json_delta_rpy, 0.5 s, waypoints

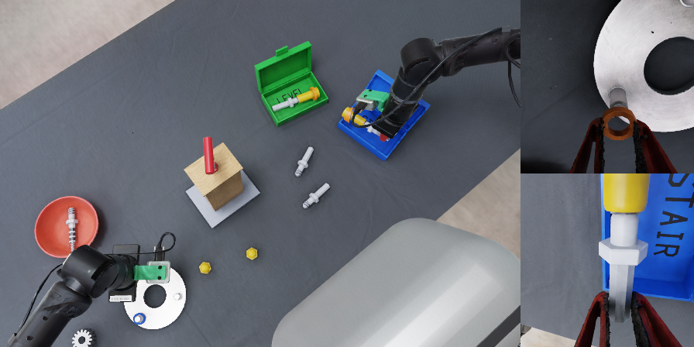R 294 -376 76, -18 15 -97, 18 -97 -18, 13. L 411 253 55, 1 -1 -100, -78 63 -1, 24. Camera 222 61 919, 21 -17 -96, -63 -77 0

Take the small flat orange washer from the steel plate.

{"right": {"position": {"x": -12.7, "y": -1.2, "z": -34.8}, "rotation": {"roll": 3.3, "pitch": 1.4, "yaw": -2.0}, "grip": 0.00}, "left": {"position": {"x": 0.1, "y": -0.2, "z": 0.7}, "rotation": {"roll": 0.5, "pitch": 0.4, "yaw": 0.6}, "grip": 0.10}}
